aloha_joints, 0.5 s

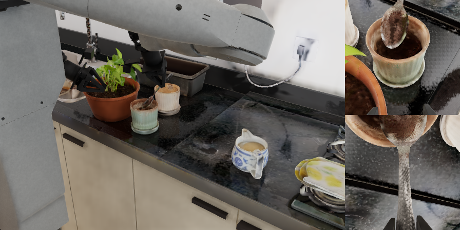R joints -61 -55 89 123 37 -44 74, 462 -155 189, 35 -8 -93, 83 49 26, 16. L joints -23 29 -20 -128 3 33 28, 359 24 160, 48 -72 -50, -83 -56 -1, 33. Camera -400 -844 660, 71 53 -47, 60 -80 0
[-0.396, 0.507, -0.347, -2.237, 0.044, 0.568, 0.490, 0.37, -1.071, -0.960, 1.556, 2.146, 0.645, -0.763, 1.293, 0.18]

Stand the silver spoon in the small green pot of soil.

[-0.396, 0.507, -0.347, -2.237, 0.044, 0.568, 0.490, 0.38, -0.971, -0.919, 1.527, 2.095, 0.718, -0.767, 1.298, 0.00]
